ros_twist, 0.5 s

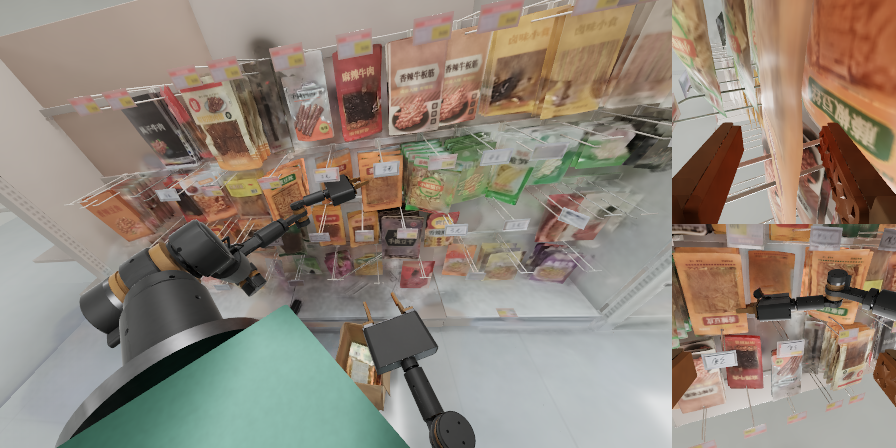R 378 270 800, 45 89 5, -89 45 -1, 72. L 694 606 914, 88 -46 10, 46 89 0, 30. Base. Head 49 43. Camera 126 40 1356, 45 64 -62, 73 -66 -16

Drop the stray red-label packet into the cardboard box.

right_twist: {linear: {x: 0.000, y: 0.000, z: 0.000}, angular: {x: 0.00, y: 0.00, z: 0.00}}
right_gripper: {position: 0.072}
left_twist: {linear: {x: 0.000, y: -0.010, z: 0.002}, angular: {x: 0.02, y: 0.00, z: 0.00}}
left_gripper: {position: 0.022}
cmd_vel: {linear: {x: 0.000, y: 0.000}, angular: {z: 0.000}}
head: {pan: 0.00, tilt: 0.00}
